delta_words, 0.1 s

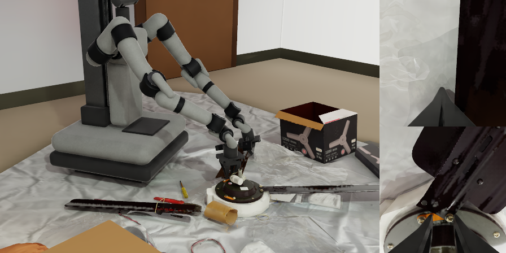R 161 810 1635, -1 100 1, 94 0 34, 23. L 306 875 1976, 25 96 -6, -94 26 21, 0. Camera 896, 0 34 94, 100 0 0

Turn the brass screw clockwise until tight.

R right 8 up 6 away 3 ccw 4 tipright 1 open 1 L right 0 tipaway 0
